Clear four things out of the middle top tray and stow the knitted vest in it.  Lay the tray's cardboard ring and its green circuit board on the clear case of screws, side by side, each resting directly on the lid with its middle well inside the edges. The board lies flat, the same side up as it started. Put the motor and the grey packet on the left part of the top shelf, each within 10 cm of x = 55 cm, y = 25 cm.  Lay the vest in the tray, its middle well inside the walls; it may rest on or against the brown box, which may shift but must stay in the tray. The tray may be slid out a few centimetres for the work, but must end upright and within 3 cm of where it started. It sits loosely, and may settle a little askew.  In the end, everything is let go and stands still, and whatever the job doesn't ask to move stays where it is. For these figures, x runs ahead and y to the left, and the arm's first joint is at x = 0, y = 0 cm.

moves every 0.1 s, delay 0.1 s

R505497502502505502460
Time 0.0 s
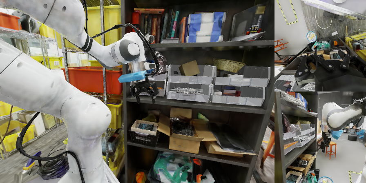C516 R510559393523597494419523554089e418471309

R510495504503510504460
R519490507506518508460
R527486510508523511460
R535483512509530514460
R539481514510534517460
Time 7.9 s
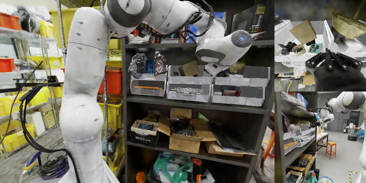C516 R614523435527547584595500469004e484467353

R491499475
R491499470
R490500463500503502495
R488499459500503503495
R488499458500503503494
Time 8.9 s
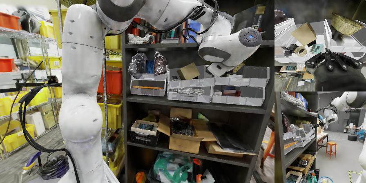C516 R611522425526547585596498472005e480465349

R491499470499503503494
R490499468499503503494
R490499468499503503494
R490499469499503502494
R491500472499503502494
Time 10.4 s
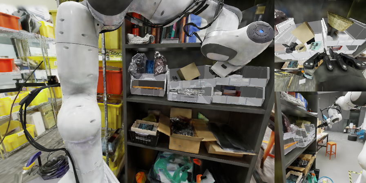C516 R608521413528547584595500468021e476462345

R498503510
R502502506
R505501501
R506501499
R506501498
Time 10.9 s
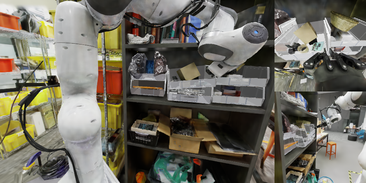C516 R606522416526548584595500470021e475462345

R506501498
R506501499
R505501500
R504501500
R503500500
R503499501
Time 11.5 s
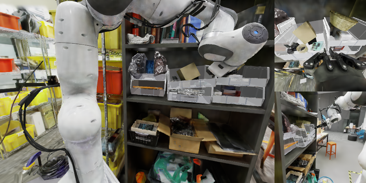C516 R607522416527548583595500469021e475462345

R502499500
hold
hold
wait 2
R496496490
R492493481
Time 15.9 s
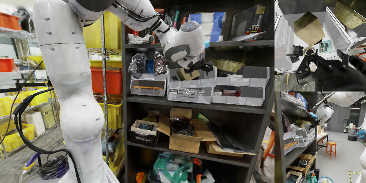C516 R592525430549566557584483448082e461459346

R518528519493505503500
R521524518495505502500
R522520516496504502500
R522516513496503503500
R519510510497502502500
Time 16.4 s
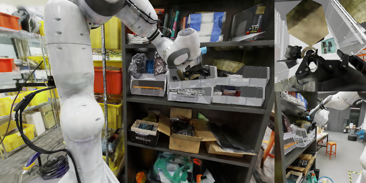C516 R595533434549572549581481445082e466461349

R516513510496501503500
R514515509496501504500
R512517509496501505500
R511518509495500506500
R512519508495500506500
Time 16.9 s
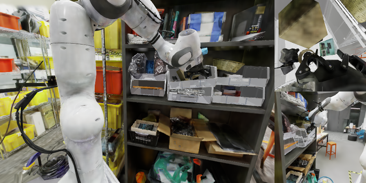C516 R597535436549575545580481444082e469462351

R511518508495500506500
R510516507496500505500
R509513506497500504500
R507509506498499503500
R506507505498499503500
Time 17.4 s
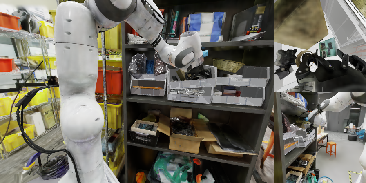C516 R599538437547578542580481444082e472463353

R505506505499499503500
R505505504
R505505504
R505503503
R503501502
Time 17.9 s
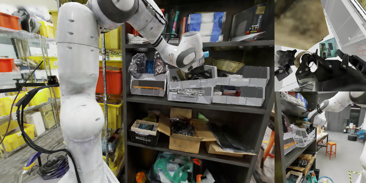C516 R600540437545579541581483444082e473463353

R502499501
hold
hold
hold
hold
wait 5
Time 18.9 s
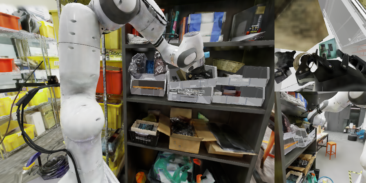C516 R600540438545579541581483444082e474464354

R499499499499500499460
R499500499499500499460
R498500500499500499460
R496503502499499500460
R497503501499499500460
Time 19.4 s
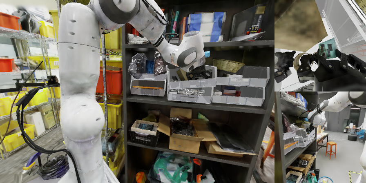C516 R600539438545579541581483444070e474464354

R499503499499500500460
R499502498
R499502498
R499502498
R499502498
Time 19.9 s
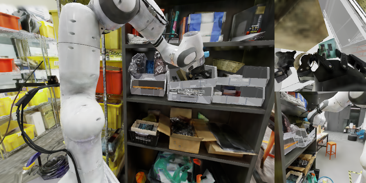C516 R600539438545579541581482445070e474464354

R499502498
R499502498
R499502498
R499502498
R499502498
R499502498
R499502498
R499502499
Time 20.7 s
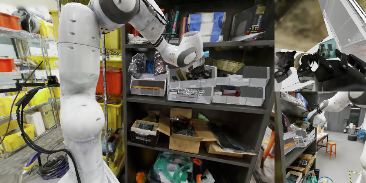C516 R600539438545579541581482444070e474463354

R499502499
R499502499
R499502499
R499502499
R499502499
R497494496503499498490
R495485492507498495490
R492477490510497493490
R490468487512497491490
R489460490515495488490
R488456492517494486490
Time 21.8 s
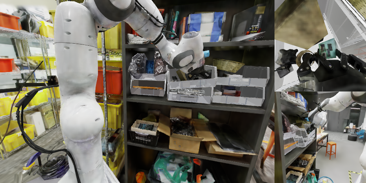C516 R597536436547572551582485445070e470462351

R487455494519493483490
R488456496518492483490
R490461500514494485490
R485465491511493489490
R478467483508490493490
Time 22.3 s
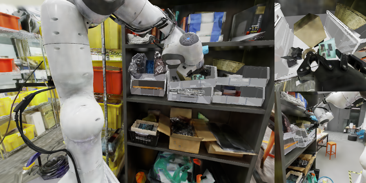C516 R593528433552554566584484448070e462460347

R474468477508489495490
R466454472507491499490
R458440468505494502490
R467443474504497501490
R461436476504497504490
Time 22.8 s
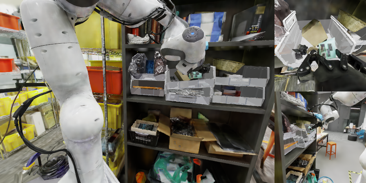C516 R584521426543553573589487456070e453459340

R456435480504496507490
R453431482503496509490
R453425483503497510490
R466440488503498506490
R468436494500497504490
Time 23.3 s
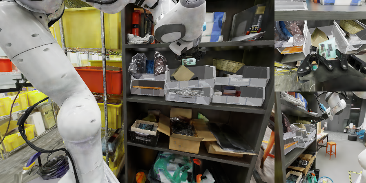C516 R566501419533557575592499461070e434460331

R468431500496496503490
R467421507494495502490
R478431508497496500490
R478428511496496500490
R479428519495495501490
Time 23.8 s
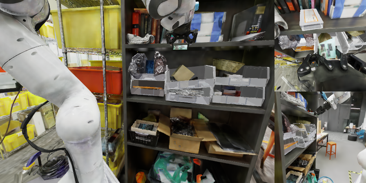C516 R553483419526564572594500466070e426462329

R478420528493495502490
R487433525496496501490
R493437536496498501490
R498442546495499501490
R501445551495499501490
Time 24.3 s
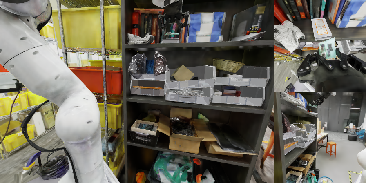C516 R543466427522572566595501468070e429461332

R502446552495498501490
R506456537
R510465522
R510471511
R508475506503499499490
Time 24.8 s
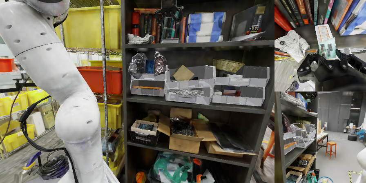C516 R543459439520577561595501468070e438459338

R504476505503499498490
R502476506503498498490
R501478505503498498490
R501482505503499498490
R501487503
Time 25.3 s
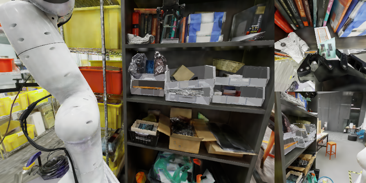C516 R544454439520576562595500469070e440459339

R500493502
R499497502
hold
hold
hold
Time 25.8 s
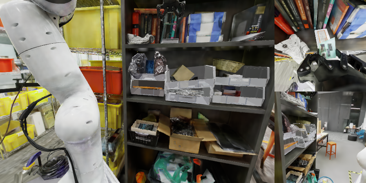C516 R544452440520575563595500469070e441459339

hold
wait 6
R502509507497498500490
R505516516494497500490
R508524525490496499490
R512526528488495498490
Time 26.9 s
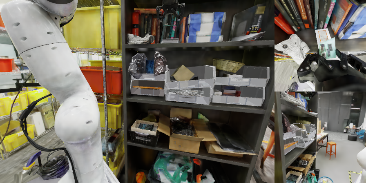C516 R544456443519577561596500471070e443459340

R513520525490496498490
R513514521492497498490
R512511517493498499490
R509505512495499499490
R506505510496500499490
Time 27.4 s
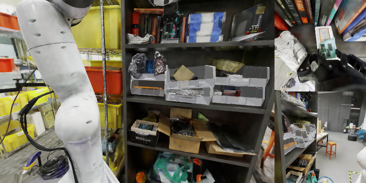C516 R547465451517582555597496476070e450459344

R505505508
R504506507
R503503506
R504504506
R504505506
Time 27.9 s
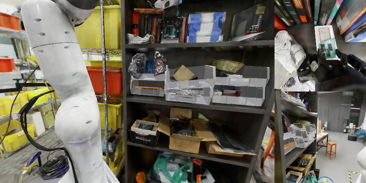C516 R547467452515583554597497477070e452459346

R504507506
R504508507
R504507506
R504504506500501497490
R504502505500501497490
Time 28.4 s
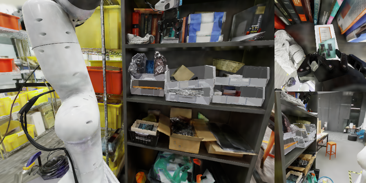C516 R548469453515583553597498477070e452459346

R504500504500501497516
R503500504500501497516
R503500504500501497516
R503501503499501498511
R502501501
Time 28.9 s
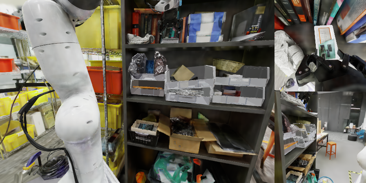C516 R548469454517583553597496476087e452459346

hold
hold
hold
hold
hold
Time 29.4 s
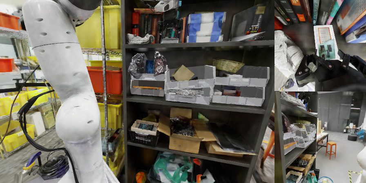C516 R549470454517583553597495476087e452459346

hold
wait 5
R498489495
R496478489
R496471477502500500460
R495469466504501500460
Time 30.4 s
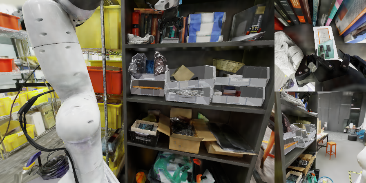C516 R549465453519582553597494475084e451459345

R496476457507501501460
R495484451510501501460
R494492448511500501460
R497506448511500500466
R500516450511500500476
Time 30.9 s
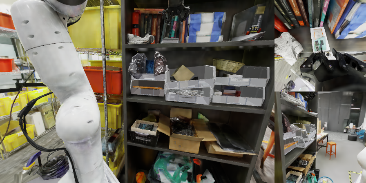C516 R552456437520576561596498470037e446459340

R503523454511501499485
R507533463509500498494
R509540471506500498500
R510545477504499498500
R505534485503499498500
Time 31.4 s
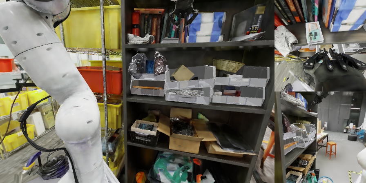C516 R557466424521571567595501469022e439459335

R506534486503499498500
R507534486503499498500
R510539484503499497500
R506530487503499498500
R507532488503499498500
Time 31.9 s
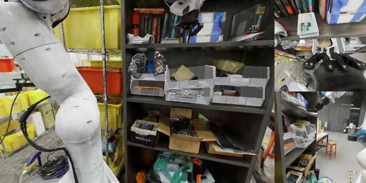C516 R563480419522570568595501468022e438459334

R508534489503498498500
R512539489503498497500
R509531491503499497500
R510533496502499497500
R510536501502499496500
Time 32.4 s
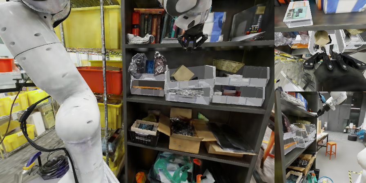C516 R567492416522569569595501468022e440459334

R509535503502499495500
R509539508501499494500
R508541513500499493500
R506536513500500494500
R505535515500500494500
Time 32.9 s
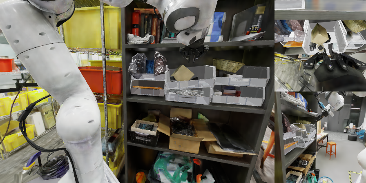C516 R572506419526568568595496468022e443459335

R505532513500500494500
R505529512500499494500
R504526509500499495500
R502517505500499496500
R501514504501500496500
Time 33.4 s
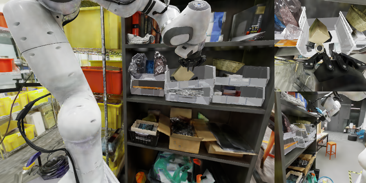C516 R574516424529568567594491468022e446458337

R501511503501500496500
R500511503501500496500
R500512503500500497500
R500512503500500497500
R500511503500500497500
